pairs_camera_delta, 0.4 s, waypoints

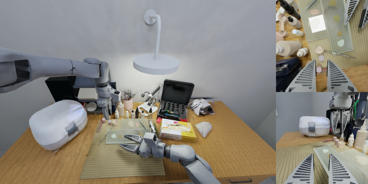R -81 284 648, -90 -1 44, 38 -51 77, 50. L -196 160 742, -1 83 56, -18 55 -82, 36. Base. Camera 637, 1 -83 -56

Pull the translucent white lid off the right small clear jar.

R: rotation rx=+0.0 ry=+0.0 rz=+0.0 grip=-1 | L: position x=-1 y=+33 z=+27 rotation rx=+0.2 ry=-0.1 rz=+0.0 grip=-1 | base forward=+0 left=+0 turn_left=+0.0
